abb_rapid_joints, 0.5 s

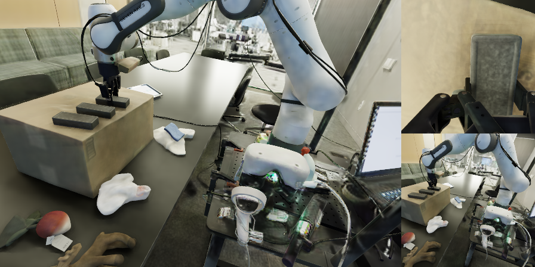R joints 11 39 -11 -86 5 125 -14, 710 17 278, -1 -4 -100, -24 97 -3, 52. Camera 175 671 644, 17 -84 -52, -95 -29 14
MoveAbsJ [10.6,38.9,-10.9,-85.8,5.0,124.7,-14.4], vmax, fine, tool0;
g_MoveTo 51.9;

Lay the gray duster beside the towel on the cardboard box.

MoveAbsJ [10.0,39.2,-9.9,-85.3,7.4,124.8,-16.8], vmax, fine, tool0;
g_MoveTo 74.0;
